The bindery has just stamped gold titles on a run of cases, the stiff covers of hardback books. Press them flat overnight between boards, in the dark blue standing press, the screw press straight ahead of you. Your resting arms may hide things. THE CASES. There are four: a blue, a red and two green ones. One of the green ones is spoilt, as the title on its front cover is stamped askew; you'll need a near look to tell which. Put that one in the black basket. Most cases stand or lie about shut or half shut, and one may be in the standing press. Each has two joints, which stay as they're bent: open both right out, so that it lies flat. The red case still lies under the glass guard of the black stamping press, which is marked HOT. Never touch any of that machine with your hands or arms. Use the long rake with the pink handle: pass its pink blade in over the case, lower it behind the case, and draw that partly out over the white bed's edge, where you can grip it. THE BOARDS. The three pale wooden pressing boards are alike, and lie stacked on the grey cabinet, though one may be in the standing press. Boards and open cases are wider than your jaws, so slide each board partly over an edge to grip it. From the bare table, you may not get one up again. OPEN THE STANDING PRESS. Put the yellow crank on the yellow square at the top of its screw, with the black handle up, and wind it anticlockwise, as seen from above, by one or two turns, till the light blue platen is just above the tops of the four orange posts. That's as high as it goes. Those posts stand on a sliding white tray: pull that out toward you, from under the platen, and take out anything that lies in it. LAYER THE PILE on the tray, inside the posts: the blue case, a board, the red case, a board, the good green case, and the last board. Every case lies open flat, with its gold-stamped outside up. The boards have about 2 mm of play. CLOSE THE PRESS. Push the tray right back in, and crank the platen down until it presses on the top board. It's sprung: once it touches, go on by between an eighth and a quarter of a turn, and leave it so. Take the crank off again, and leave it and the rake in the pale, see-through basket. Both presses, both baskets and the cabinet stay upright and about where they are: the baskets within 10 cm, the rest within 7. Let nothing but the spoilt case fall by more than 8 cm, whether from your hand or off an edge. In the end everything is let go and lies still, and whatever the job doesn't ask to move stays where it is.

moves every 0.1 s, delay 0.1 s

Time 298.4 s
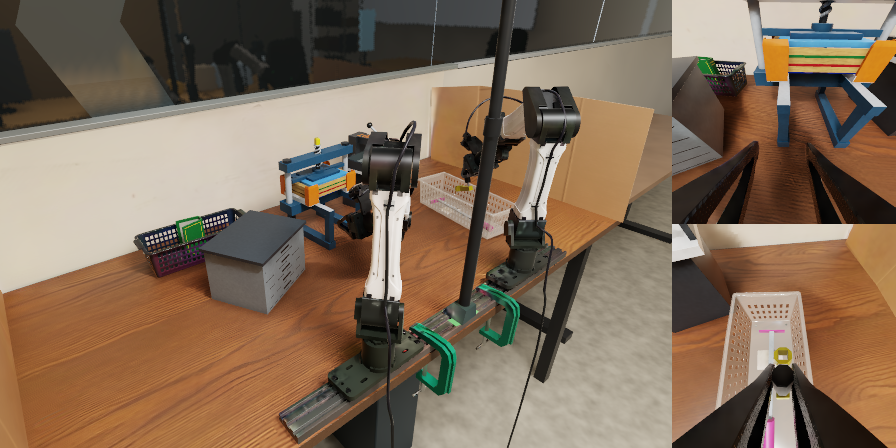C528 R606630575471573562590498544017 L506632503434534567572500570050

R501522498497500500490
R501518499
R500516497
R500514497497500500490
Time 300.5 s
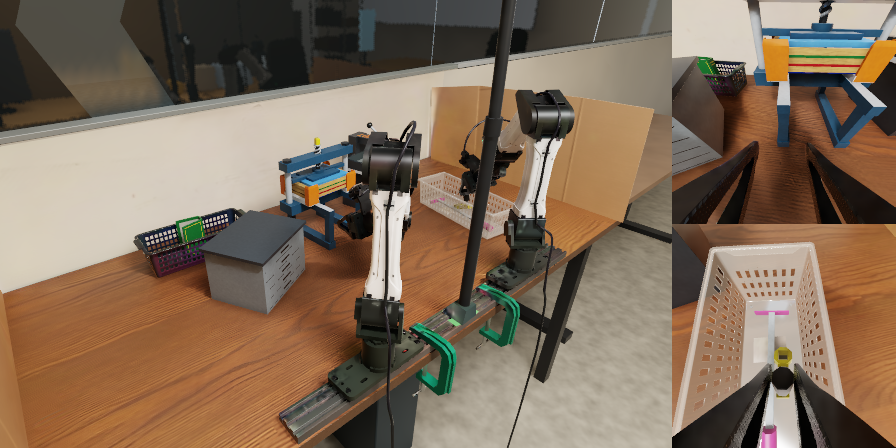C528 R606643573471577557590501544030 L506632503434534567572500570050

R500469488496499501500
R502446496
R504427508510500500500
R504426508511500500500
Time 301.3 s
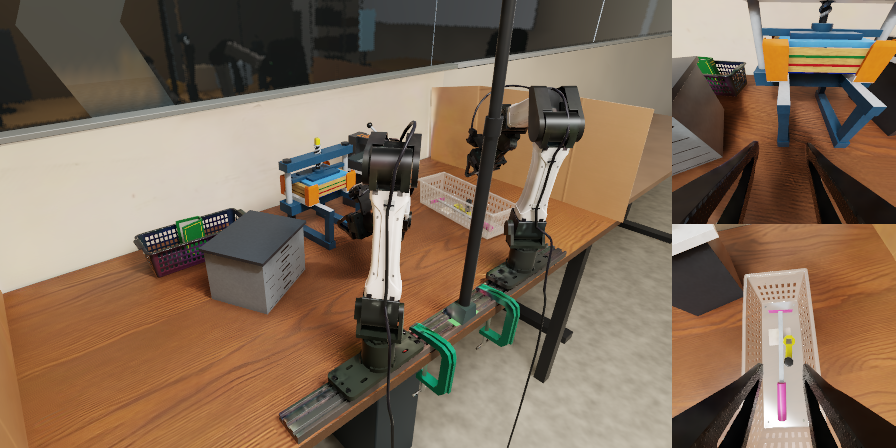C528 R609621566471581551590505543040 L506632503434534567572500570050

R502463506508499499500
R500479503505499499500
R500483502504500500500
R500483502504500500500
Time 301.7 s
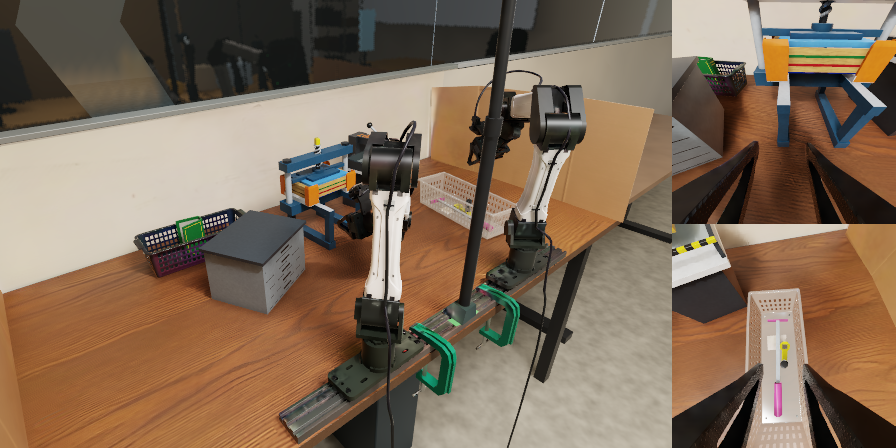C528 R609614567471579555590502543040 L506632503434534567572500570050

R500483502504500500500
R499485502504500500500
R499489501503500500500
R500494500
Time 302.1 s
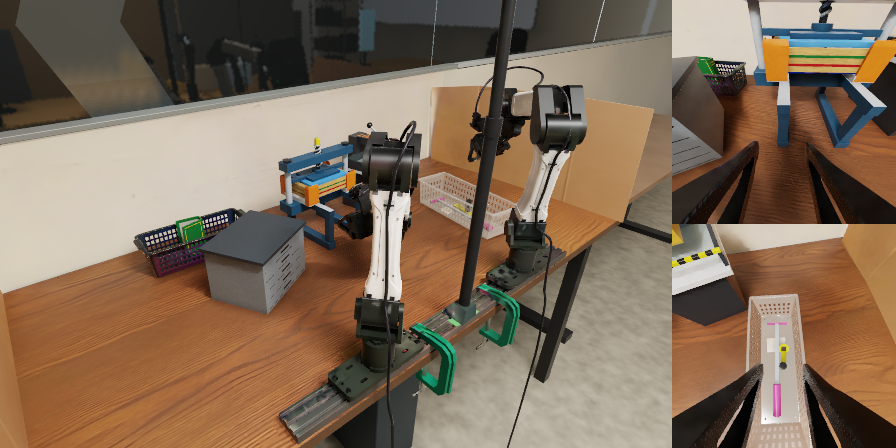C528 R609611568472577557590501544040 L506632503434534567572500570050

R500498500
hold
hold
hold
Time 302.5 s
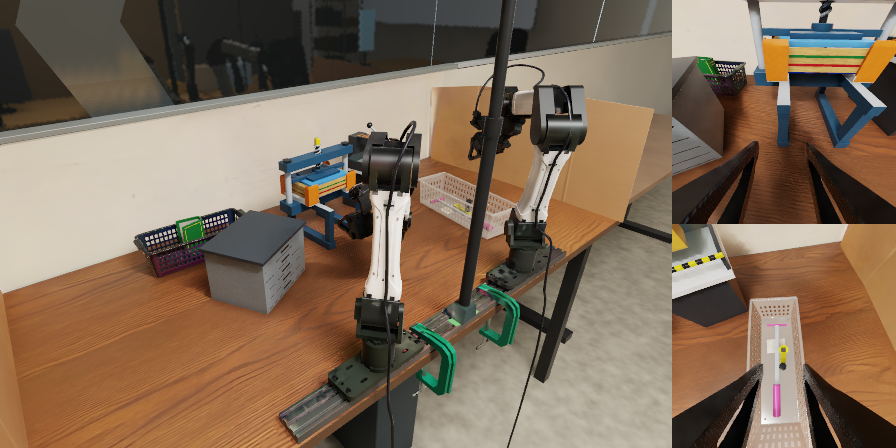C528 R609610568471577557590501544040 L506632503434534567572500570050

hold
hold
hold
hold
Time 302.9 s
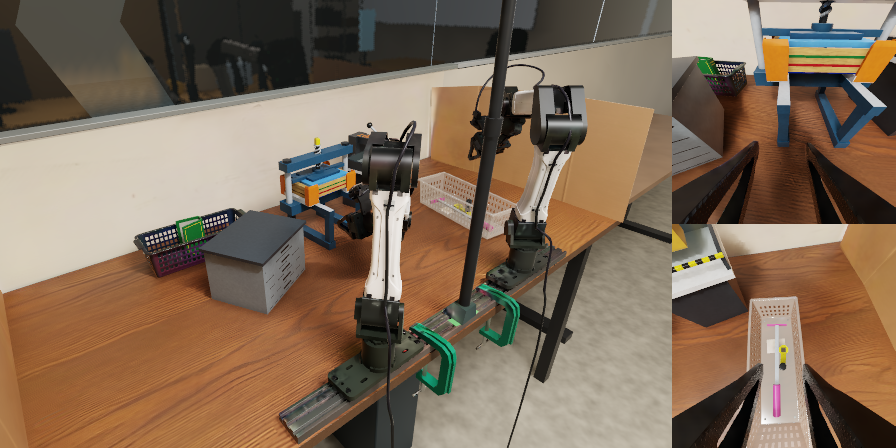C528 R609610568471577557590501544040 L506632503434534567572500570050

hold
hold
hold
hold
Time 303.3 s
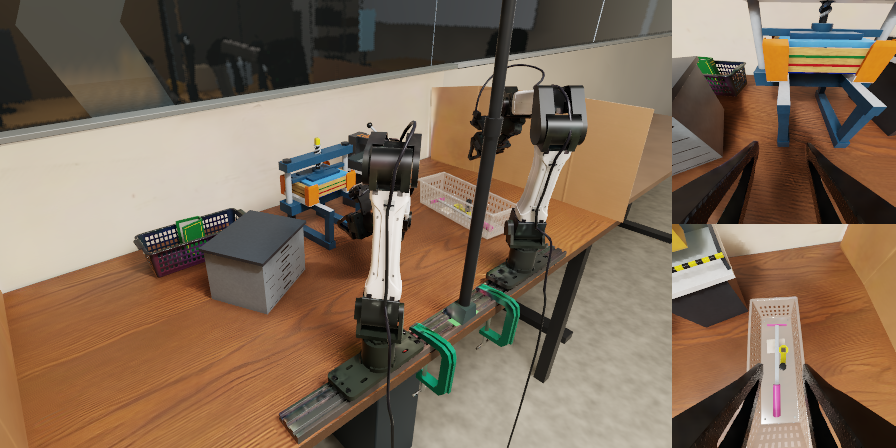C528 R609610568471577557590501544040 L506632503434534567572500570050

hold
hold
hold
hold
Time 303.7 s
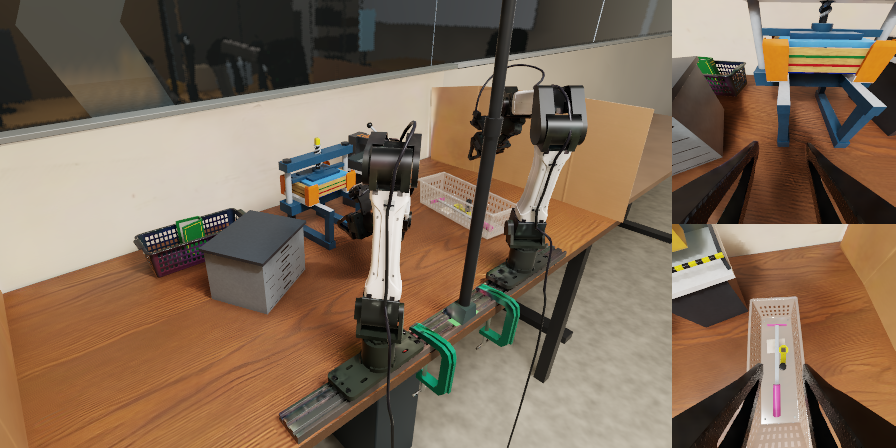C528 R609610568471577557590501544040 L506632503434534567572500570050

done
